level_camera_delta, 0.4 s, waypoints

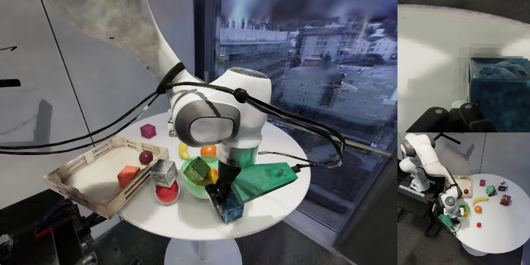R 79 390 302, 0 100 1, -92 0 -40, 45. Camera 429, 0 48 88, 100 1 0

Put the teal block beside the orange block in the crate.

R483374505500494500460
